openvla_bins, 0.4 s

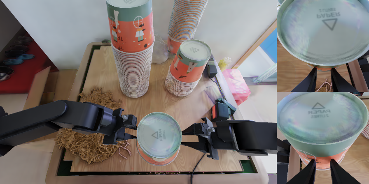R 138 150 395, -75 25 61, 12 -86 50, 25. L -12 137 410, 75 41 51, -13 85 -51, 25. Base. Camera 609, 0 -52 -85

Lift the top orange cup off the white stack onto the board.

129 152 159 125 130 129 65 129 150 159 127 128 127 64 128 128 128
